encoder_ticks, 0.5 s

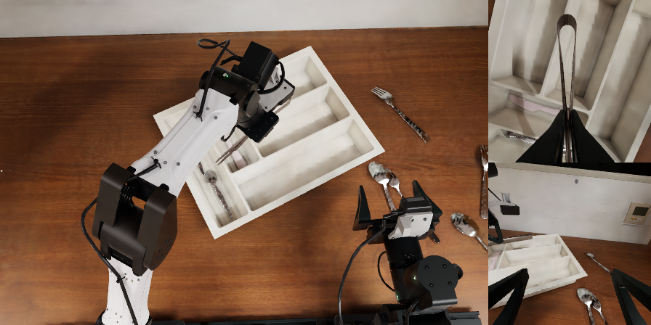R joints 3 1 2 -5 0 -6, 243 -238 196, 100 4 -8, 4 -99 10, 94. L joints -32 121 107 -56 4 15, 418 -11 128, 23 -24 -94, -72 -69 0, 8. Camera 27 35 894, 37 -2 -93, -3 -100 0
2076,2060,2072,1987,2052,1978,94,1688,3421,3265,1414,2093,2219,8

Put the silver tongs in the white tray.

2076,2060,2072,1987,2052,1978,94,1579,3428,3296,1412,2113,2253,0
